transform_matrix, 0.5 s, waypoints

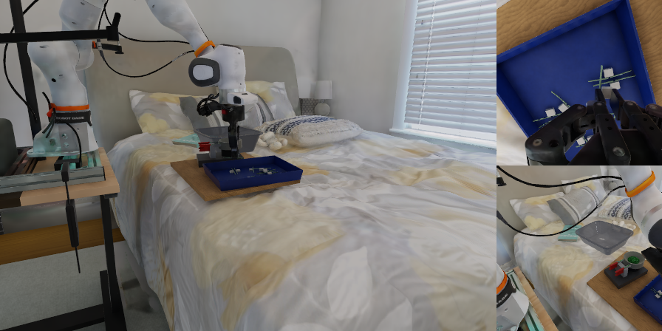R 509 -294 103, 4 3 -100, 40 91 5, 15. Camera 164 -1309 344, 35 90 -25, 93 -36 0
matrix: -0.915 0.402 0.037 0.509 0.403 0.915 0.034 -0.294 -0.020 0.046 -0.999 0.103; gripper: 0.015

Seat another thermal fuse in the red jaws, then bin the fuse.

matrix: -0.958 -0.286 0.020 0.469 -0.285 0.958 0.035 -0.261 -0.029 0.027 -0.999 0.114; gripper: 0.000
